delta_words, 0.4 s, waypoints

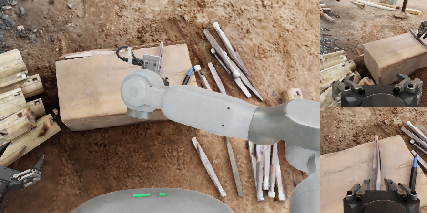R -16 1094 394, 7 91 42, 99 0 -17, 33. L -343 1010 175, 23 57 79, 96 0 -28, 97. Camera 1258, 0 96 28, 100 0 0

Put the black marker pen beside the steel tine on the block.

R right 1 up 22 near 1 tipaway 0 open 1
